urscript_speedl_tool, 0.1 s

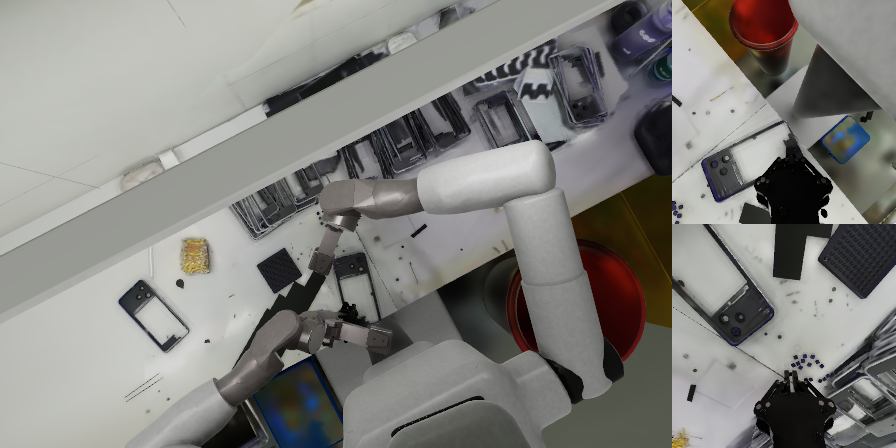R 10 1123 80, 0 100 0, -92 0 40, 5. L 46 1117 -172, 45 89 -10, -21 0 -98, 0. Camera 1131, 0 100 5, 100 0 0

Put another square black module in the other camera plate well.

speedl(in_tool([0.005, -0.005, -0.037, 0.00, 0.00, 0.00]), a=5) # right
rq_move(249) # right
speedl(in_tool([0.000, 0.000, 0.000, 0.00, 0.00, 0.00]), a=5) # left
rq_move(255) # left
